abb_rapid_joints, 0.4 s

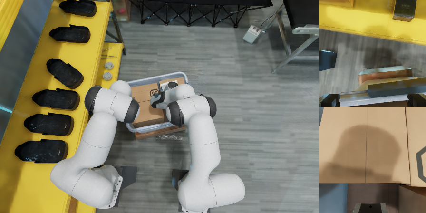R joints 13 71 6 -94 16 164 -61, 557 -58 -156, -5 17 -98, 96 27 0, 0. L joints -22 61 17 -118 -64 165 -4, 452 299 -120, -8 4 -100, 98 17 -8, 70. Camera 72 -49 1120, 33 2 -94, 6 -100 0
T_ROB_R: MoveAbsJ [12.7,71.2,6.0,-93.9,15.9,164.2,-61.5], vmax, fine, tool0;
T_ROB_R: g_MoveTo 0.0;
T_ROB_L: MoveAbsJ [-22.2,61.2,16.6,-118.2,-64.0,164.9,-4.3], vmax, fine, tool0;
T_ROB_L: g_MoveTo 70.0;

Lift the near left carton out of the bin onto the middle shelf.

T_ROB_L: MoveAbsJ [-14.8,63.0,4.4,-112.8,-63.4,172.7,-9.8], vmax, fine, tool0;
